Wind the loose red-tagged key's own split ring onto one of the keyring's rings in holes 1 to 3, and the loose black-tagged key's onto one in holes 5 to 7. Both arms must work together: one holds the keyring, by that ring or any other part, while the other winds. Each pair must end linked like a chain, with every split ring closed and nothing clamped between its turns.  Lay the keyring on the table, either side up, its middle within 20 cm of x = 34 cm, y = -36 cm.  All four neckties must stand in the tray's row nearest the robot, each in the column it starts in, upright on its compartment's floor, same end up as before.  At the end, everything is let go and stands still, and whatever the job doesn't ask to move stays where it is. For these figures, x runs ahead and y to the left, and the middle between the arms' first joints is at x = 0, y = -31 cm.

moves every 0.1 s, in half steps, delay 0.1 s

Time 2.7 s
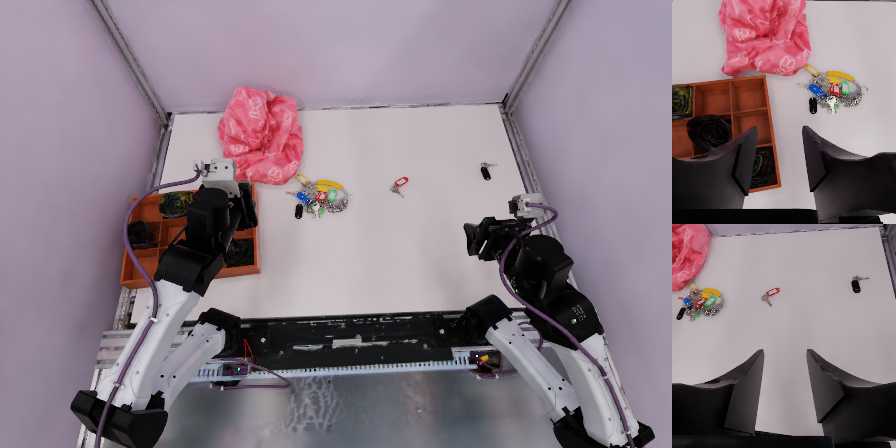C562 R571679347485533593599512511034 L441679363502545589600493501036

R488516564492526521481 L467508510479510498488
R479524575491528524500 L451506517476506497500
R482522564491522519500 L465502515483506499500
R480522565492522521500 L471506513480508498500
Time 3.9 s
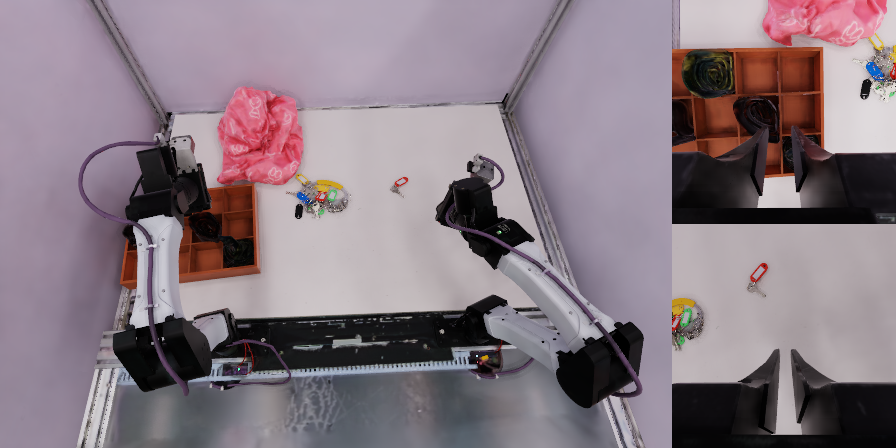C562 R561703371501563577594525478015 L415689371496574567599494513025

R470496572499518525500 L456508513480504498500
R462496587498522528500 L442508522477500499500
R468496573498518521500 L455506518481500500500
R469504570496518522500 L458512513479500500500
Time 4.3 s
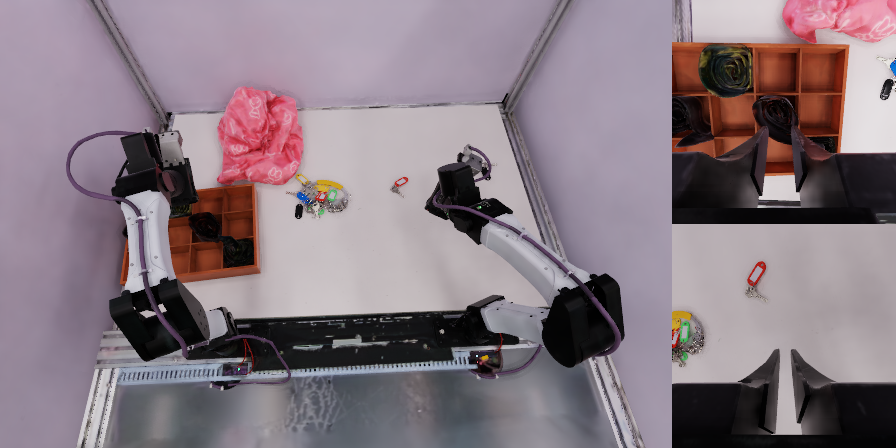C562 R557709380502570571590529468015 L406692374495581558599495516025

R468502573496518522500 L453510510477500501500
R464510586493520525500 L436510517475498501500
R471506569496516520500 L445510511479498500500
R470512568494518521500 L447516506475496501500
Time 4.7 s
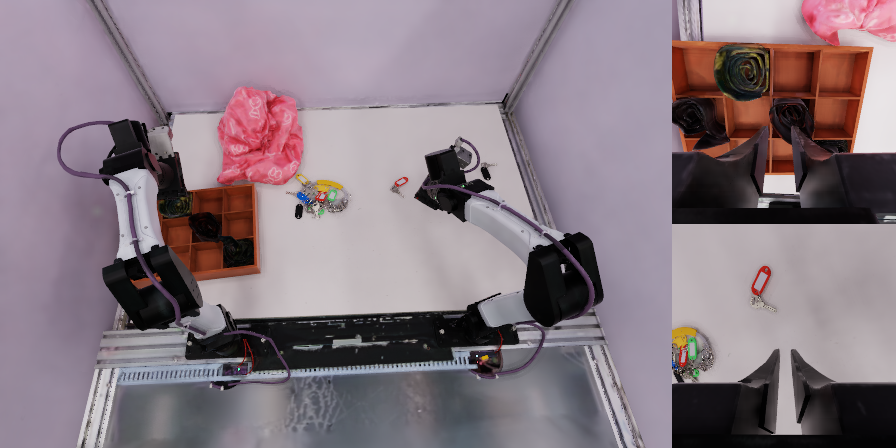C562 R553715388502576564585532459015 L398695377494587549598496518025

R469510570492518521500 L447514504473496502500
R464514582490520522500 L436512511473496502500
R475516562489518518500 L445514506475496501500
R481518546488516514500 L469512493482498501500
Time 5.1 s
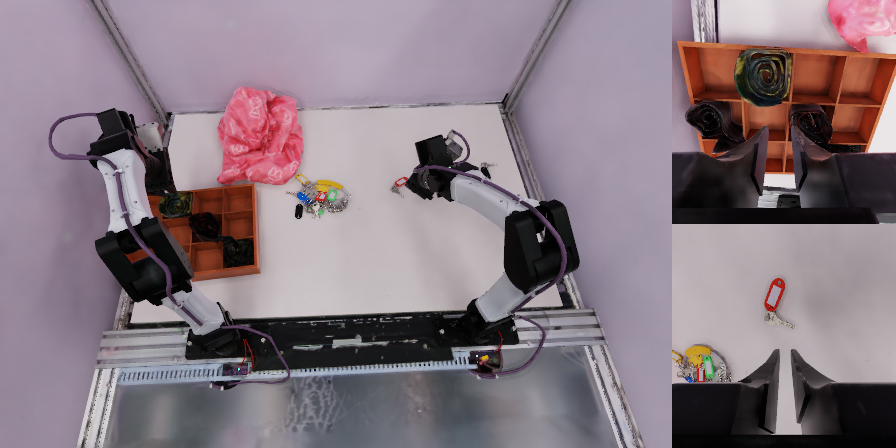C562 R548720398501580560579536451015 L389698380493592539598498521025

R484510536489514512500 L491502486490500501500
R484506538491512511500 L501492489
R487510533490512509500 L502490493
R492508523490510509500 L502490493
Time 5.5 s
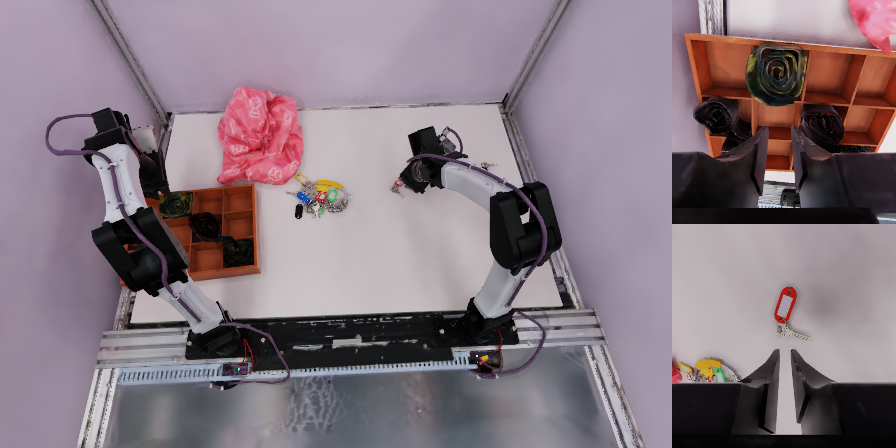C562 R546723403499584555575537445015 L388699379493593535597499523025

R494504521492510507500 L502490493
R496500520494508506500 L501490496
R496500520494508506500 L499488498
R498500520495508506500 L500488500
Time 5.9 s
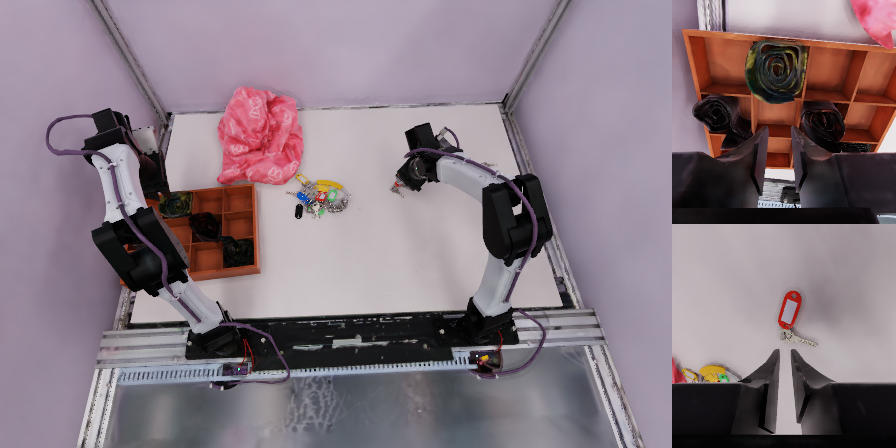C562 R544725406498586552573537442015 L388699378493594534598499522025

R497502518495508504500 L501490502
R500498513497506503500 L500494500
R501494510497506503500 L500496500
R502490508 L501496502
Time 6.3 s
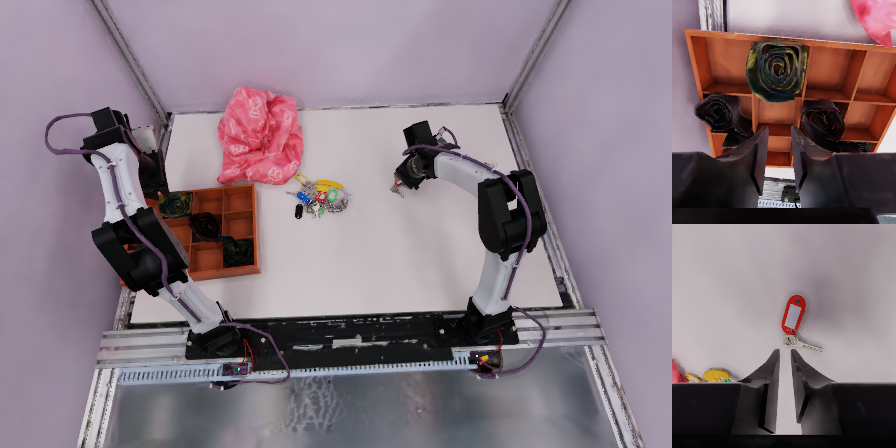C562 R543727407498587550571536440015 L388698378493594534598500522025

R502488508 L501496502
R503488510 L501496502
R504490507 L501496502
R504492507 L501496502
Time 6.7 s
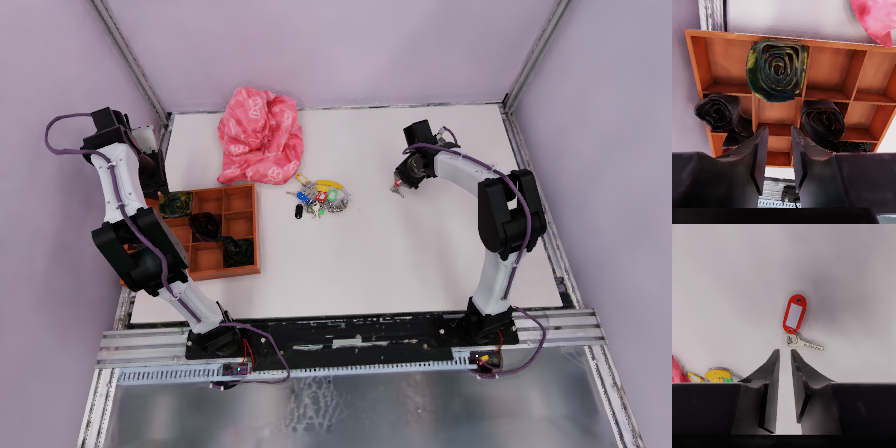C562 R543726408497587550570537439015 L388698378493594534598500522025

R505496503
hold
hold
hold
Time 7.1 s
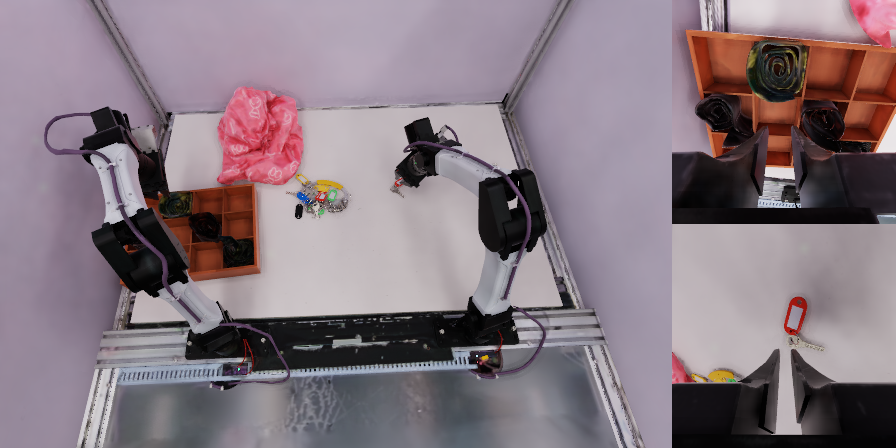C562 R544725408498587549570536438015 L388698378492594535598500522025

hold
hold
R500508500502498499500 L488524514491502499500
R501516498502494499500 L475548527484504496500
R501522496502494499500 L466568533478504496500
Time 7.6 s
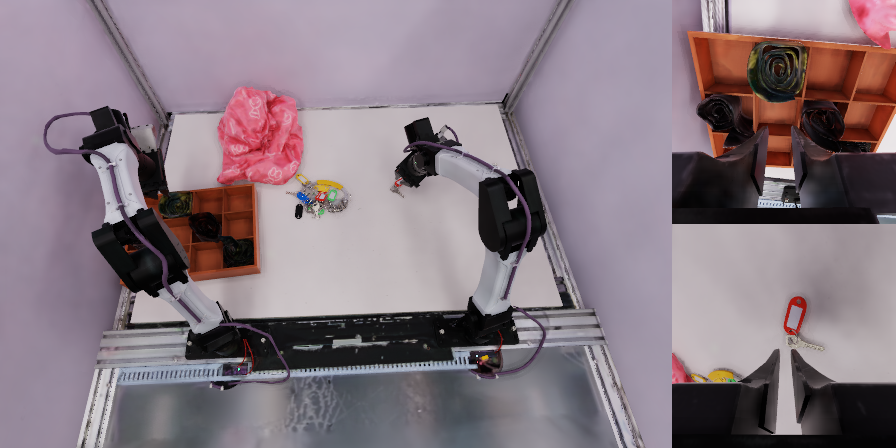C562 R544725408498587549570537438015 L386696380491593536598501522025

R500528494502492499500 L463600530468504491500
R501534491499490498500 L464610519464504490500
R501532491499490498500 L465598517466504492500
R500526494499492498500 L475572506475504493500
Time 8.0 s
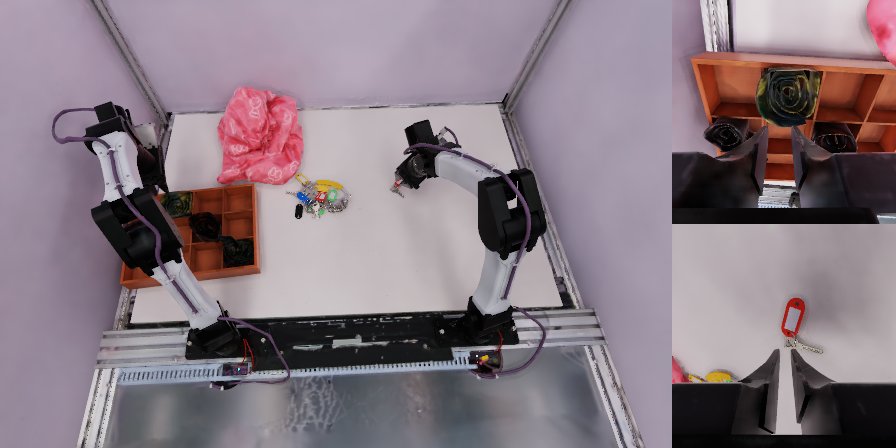C562 R544728408497587549570537439015 L381708388494597526598501519025

R500522494502492499500 L484566496479502494500
R500520494502494499500 L490562488481502493500
R500520494502494499500 L491562490484502495500
R500516494502494499500 L491560492484502495500
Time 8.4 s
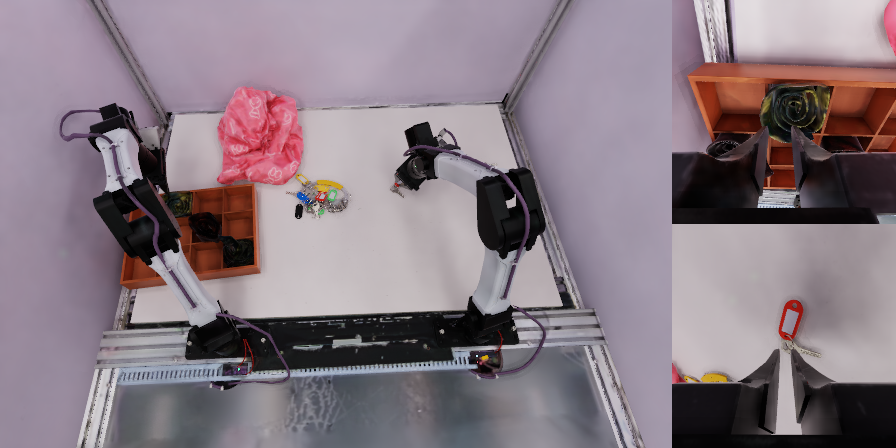C562 R544729408497587549571537439015 L379713389496598521598501518025

R500518494502494499500 L493560490486500494500
R500520494499494498500 L493556492488500495500
R500520494499494498500 L495550491491500497500
R500518494 L495552491491500497500
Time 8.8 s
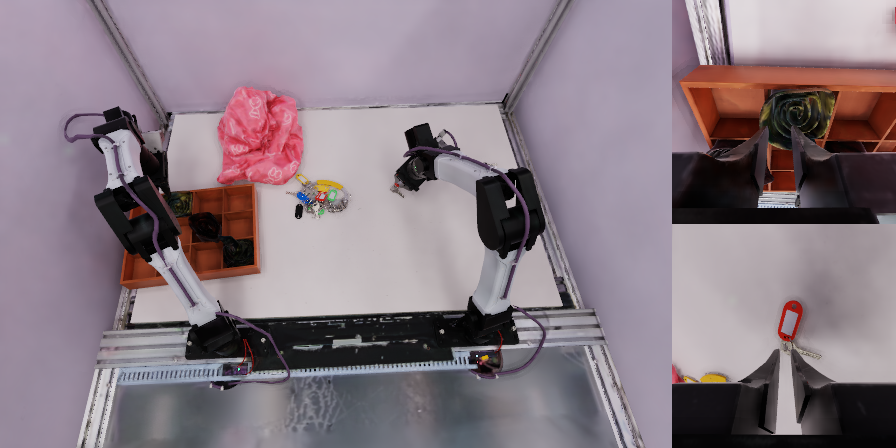C562 R544730408497587549571537440015 L379716389496598519598501517025

R500518494 L495558489490500495500
R501516496 L498564486490500495500
R500518494 L497562484488500495500
R500522494 L499558484488498495500
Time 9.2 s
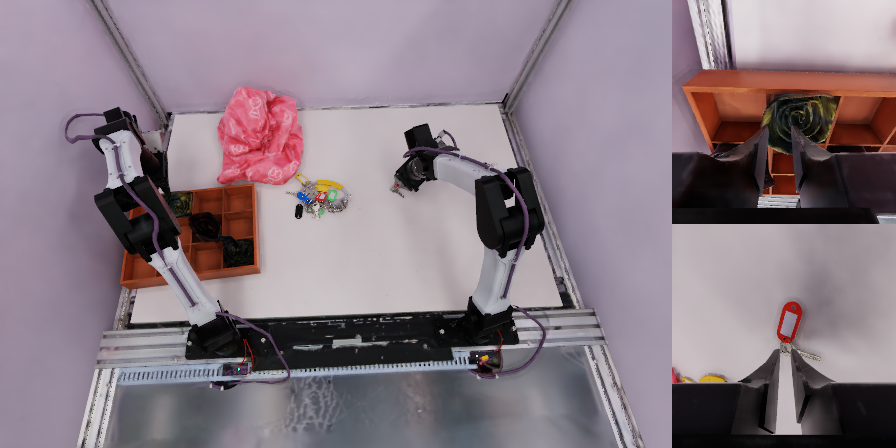C562 R544730408497587549571537440015 L379718390496598520599501517025

R501522491 L498548486490498495500
R501520491 L498546486490498495500
R501516491 L499548484489498493500
R500514494 L499548484488500493500
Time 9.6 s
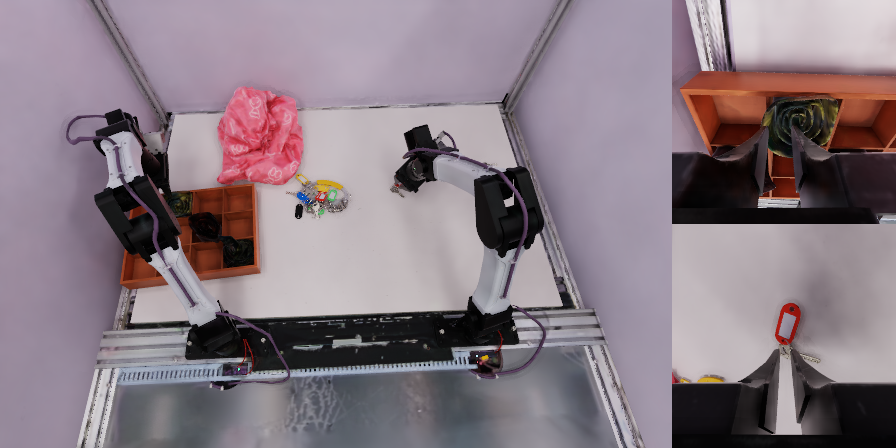C562 R544731408497587549571537440015 L379718390495598520599501517025

R502514493 L499544484488500495500
R500512494 L499530490493500496500
R501508496 L500512494
hold
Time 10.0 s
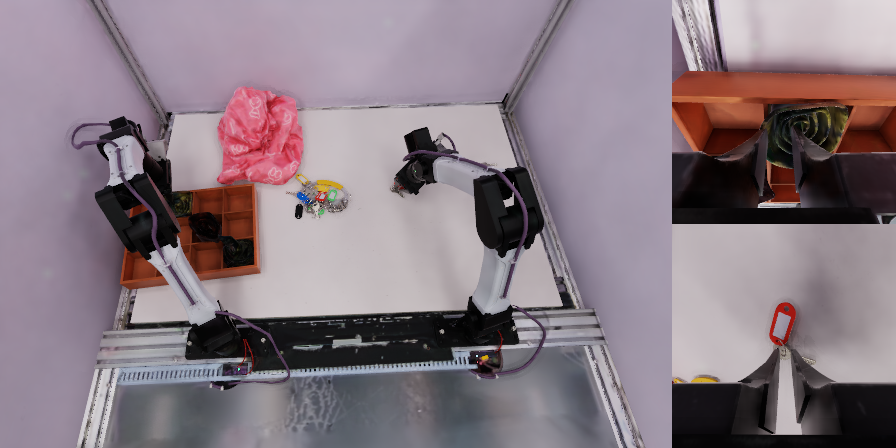C562 R544733407496587549572536441015 L379724388498599515598500518025

hold
hold
hold
hold
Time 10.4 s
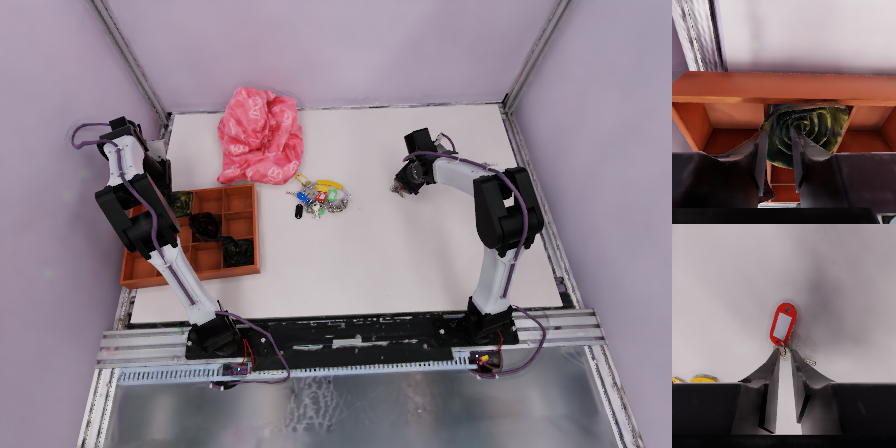C562 R544733407496587550573537442015 L379724388498599515598500518025

hold
R499500498500500500486 L499500498500500500476
R499500498500500500486 L499500498500500500476
R499498498500500500491 L502500499499500498484
L504500499
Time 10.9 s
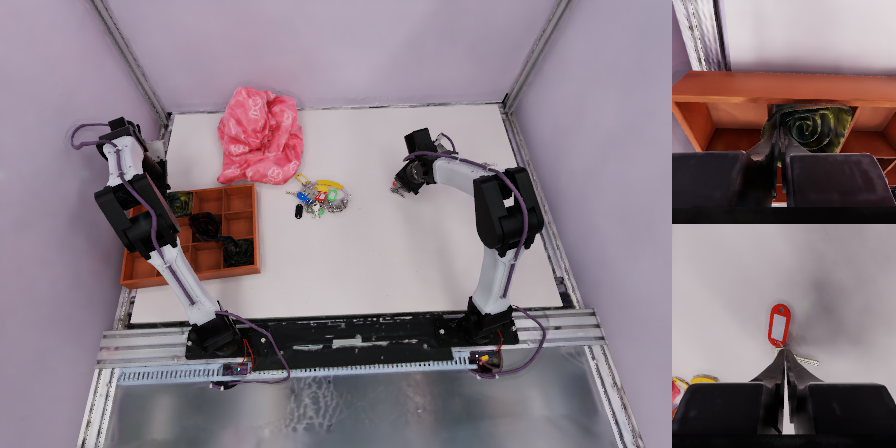C562 R544733407496587550573537442003 L378724388497599515598500518003

L504498499
L504498499
L504498499
L504498499
L504498499
L504498499
L504498499
L504498499
hold
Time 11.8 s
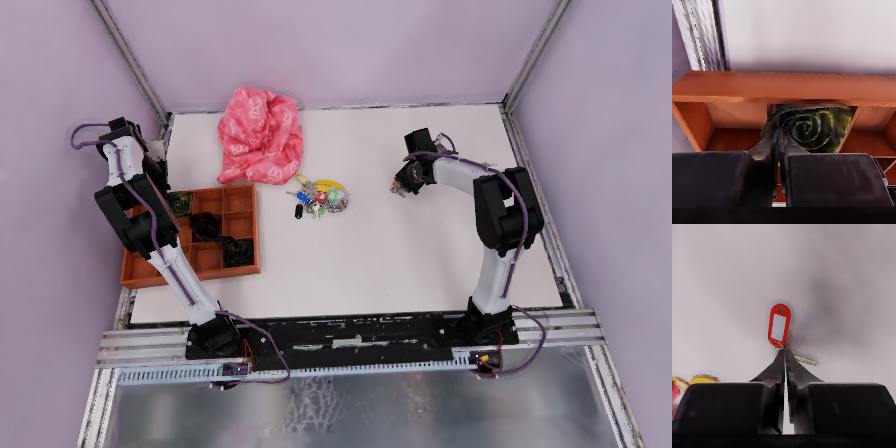C562 R544733407496587550573537442003 L378724388497599515598500518002

hold
hold
R503482497496488493498 L501470502
R506466494491474486498 L499440502
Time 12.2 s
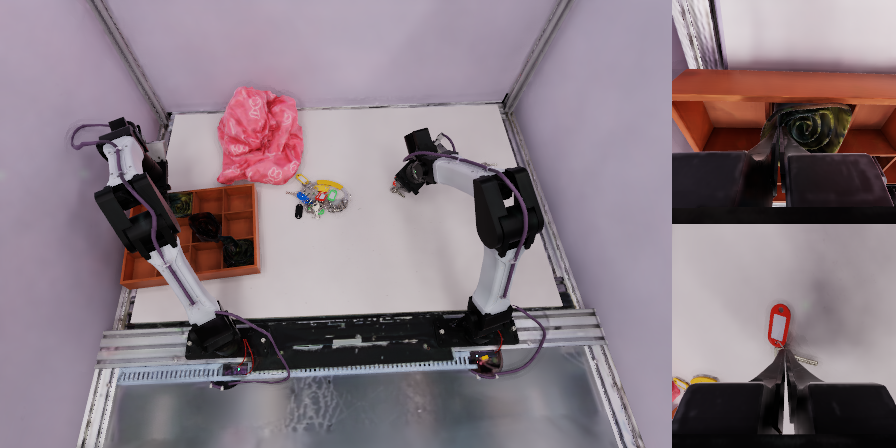C562 R544733407496587550573537442003 L379724387498599514598499518002

R510450491489462478498 L499412496
R510434497490456476498 L502398485
R509434501493458477498 L508426451
R510440499492460480498 L512448423
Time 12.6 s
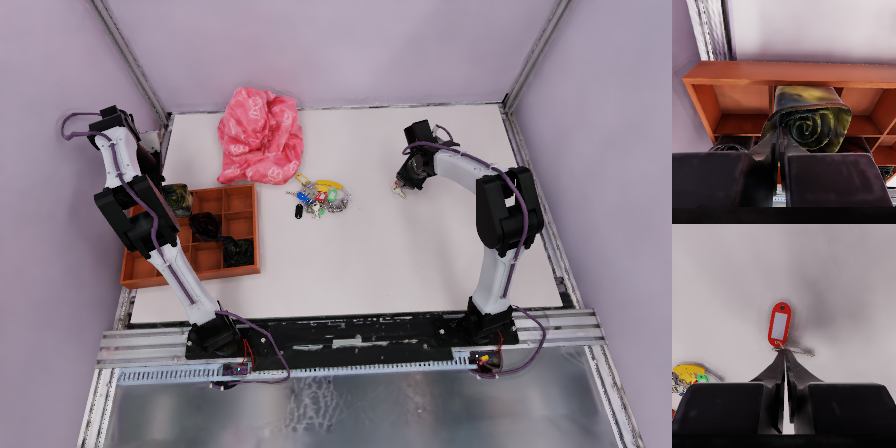C562 R545727406497590544585526454003 L378713388499599514598499517002

R509450495490462480498 L514460402
R508460493490464480498 L512458394506500505499
R509468495490466482498 L507464400507500508499
R508478493490466482498 L506472410509502510499
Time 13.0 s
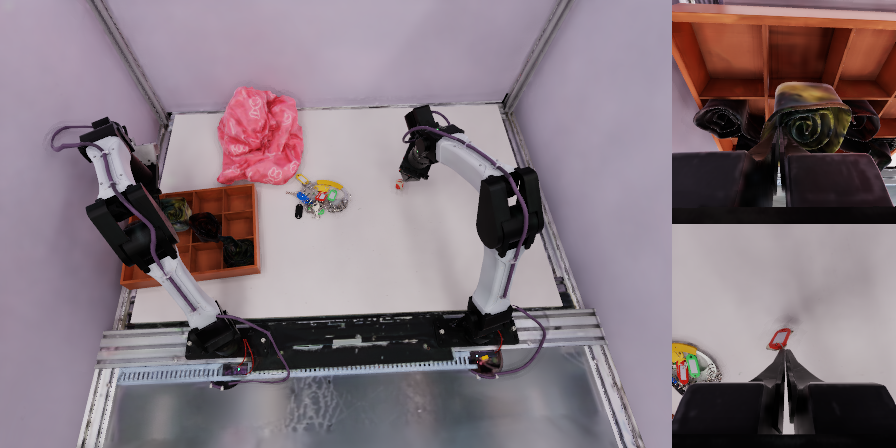C562 R547719405498591541593516468003 L382711370502600509598496519002

R507490496491474486498 L498476446512502511499
R506498498491474486498 L497478449514502510499
R506502500491474486498 L495482443514502510499
R507502504493470483498 L502486424511502509499
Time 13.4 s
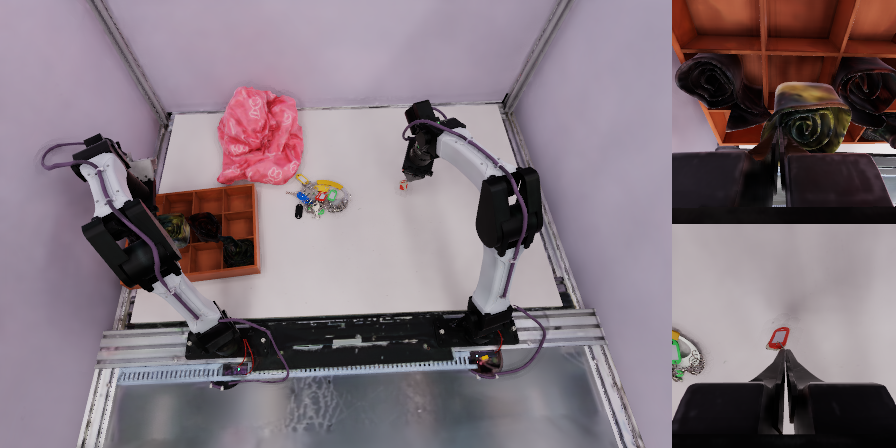C562 R549718403500593536597509479003 L383710359502600510598496519002

R506500506496476487498 L499480442511502509499
R510498505495470483498 L497486457514504510499
R511498503494464479498 L497498463514504510499
R514498504492458475498 L501516468511504507499
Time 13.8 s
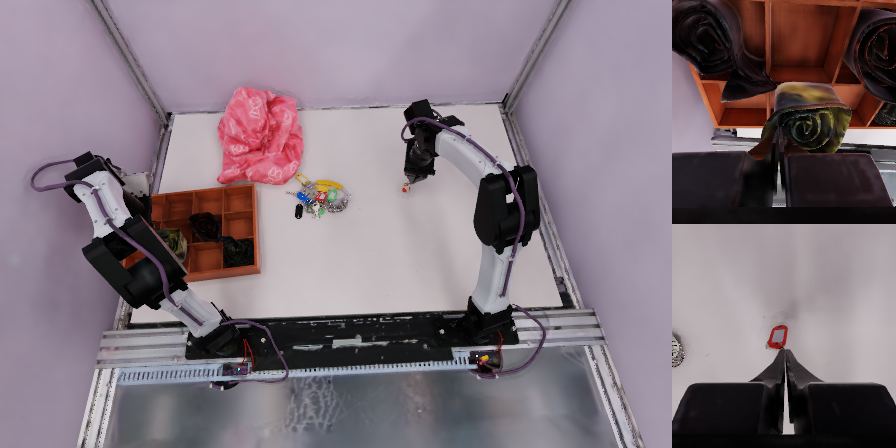C562 R550718402501595532600502491003 L384710349501599511598497519002

R517500501492454473498 L497518478509502508499
R516500497489450472498 L491522499512502511499
R516500497489450470498 L490530507512502511499
R516500497491448469498 L488532510512500511499
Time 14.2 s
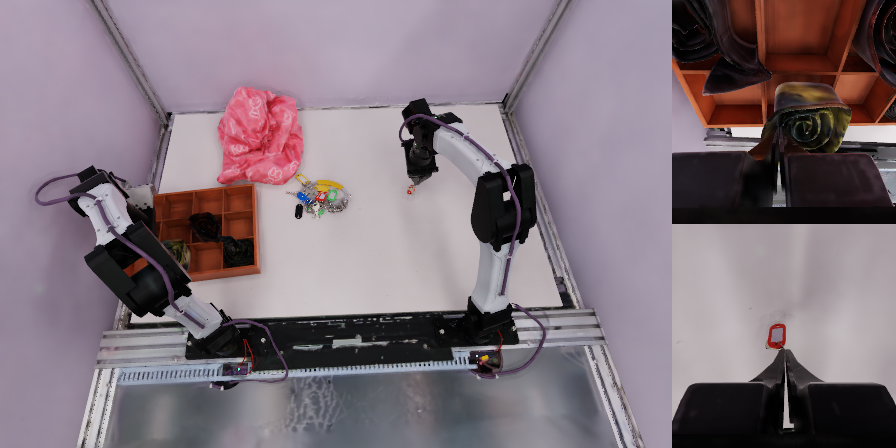C562 R553718400505596528599491513003 L385715345502599510598496518002

R516500497491450469498 L488532510511500509499
R513500500493462477498 L492522507509500508499
R513500502493466477498 L495522504508500506499
R512500505494468479498 L497522503506500506499
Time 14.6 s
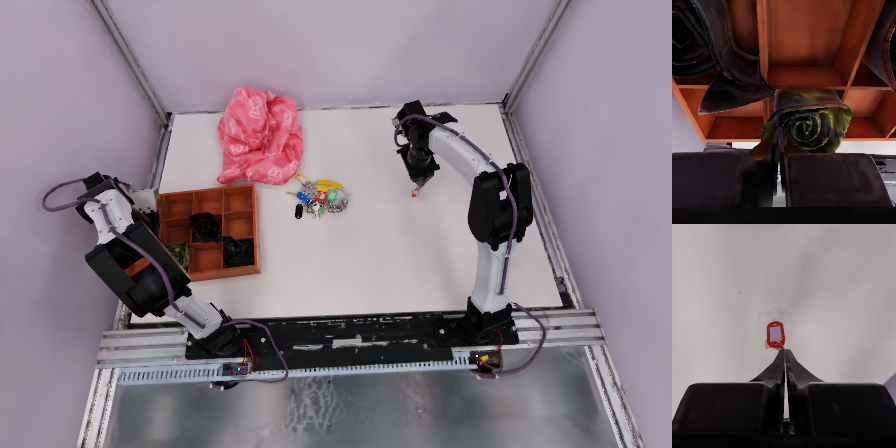C562 R555718398510597524593483532003 L384719346500599513598498518002

R509498508496470480498 L496524501506500505499
R505498509497476484498 L496518501506500505499
R506498506497472482498 L496512501504500505499
R510498505493466477498 L496508501
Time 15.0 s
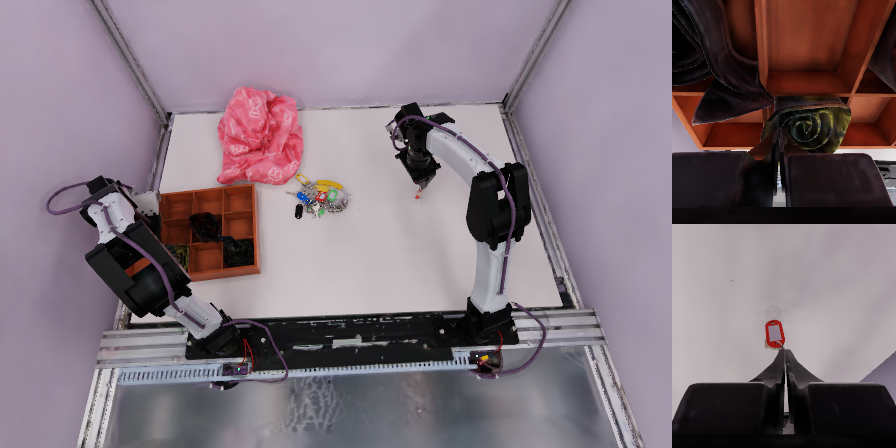C562 R557718397513596523587478544003 L384722346500599514598498517002

R508500506494470481498 L496504501
R509500503493466477498 L496504501
R511500503492462475498 L496504501
R511500503494468479498 L496502501
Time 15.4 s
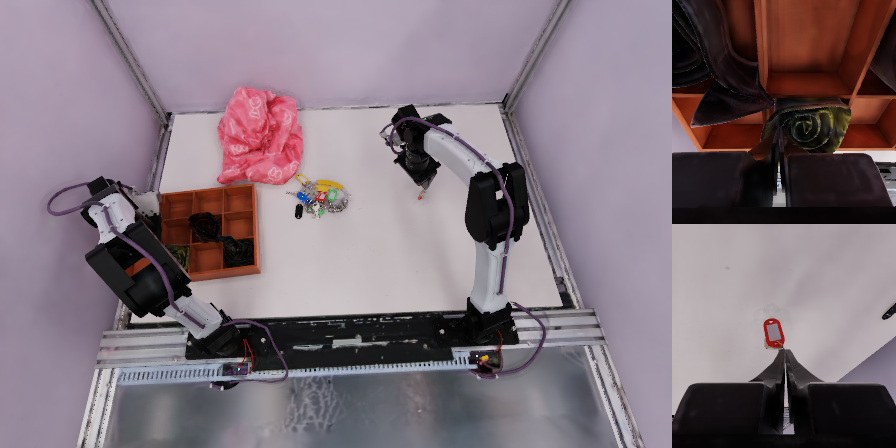C562 R558718397518596522577473557003 L384722346499599514598498517002

R507502502495478485498
R506504500496488489498 L496496501
R504506501497494490498 L496494501
R504506499498496492498 L498494501
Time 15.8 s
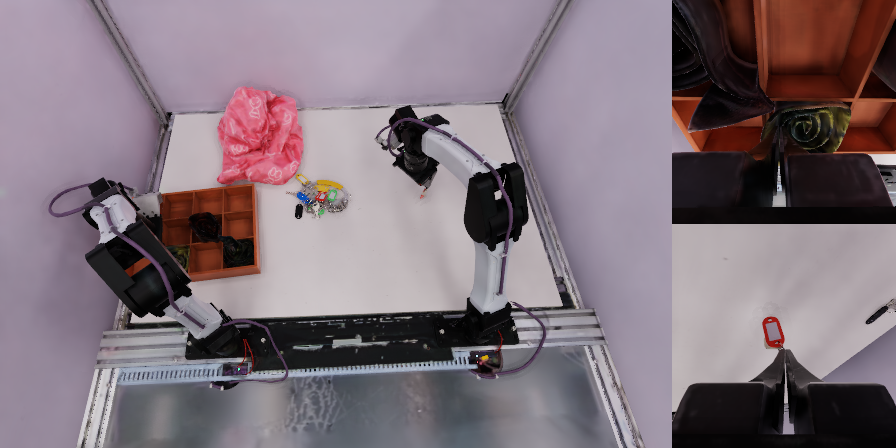C562 R559718397520595523571470564003 L384723346499599514598499517002

R502506499496496495498 L498494501
R500508500496498495498 L498494501
R500508500 L498496499
R498504501
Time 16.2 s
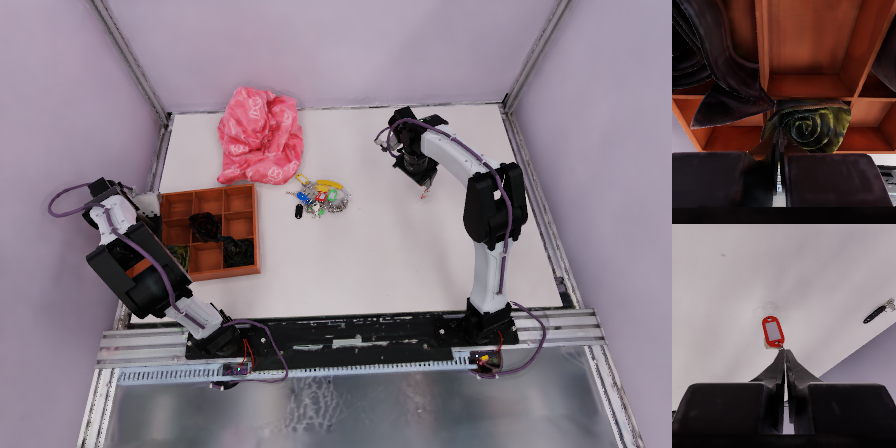C562 R559719396522595521569469565003 L384722346498599515598499517002

R497498503
R498492507
R498490507
R498492507
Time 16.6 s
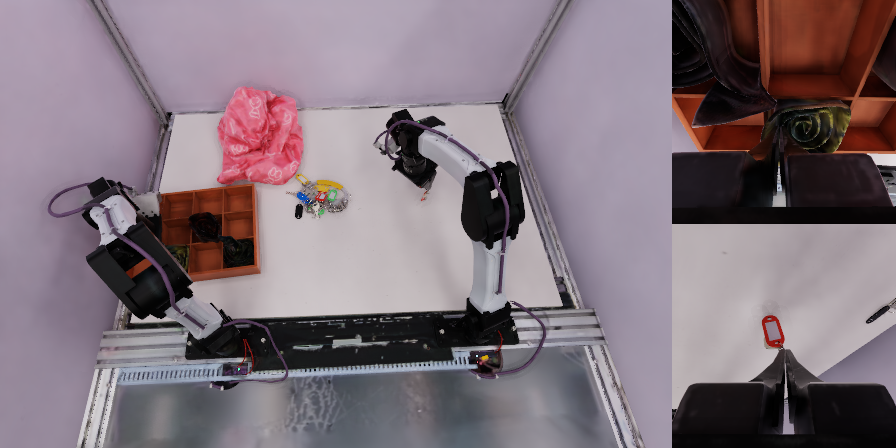C562 R559719396523595520569469566003 L384722346498599515598500517002

R499492504
R499496504
R501496502
R501496502
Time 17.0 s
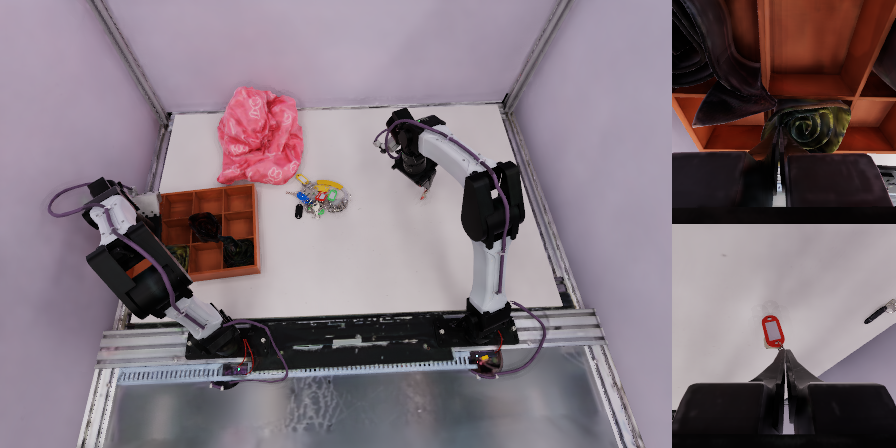C562 R559719397522595521569469566003 L384722346498599515598500517002

hold
hold
R509508489496502495498 L500500500502500499515
R516516476495504489498 L500500500500500500515
R524526463490506482498 L500500500500500500513
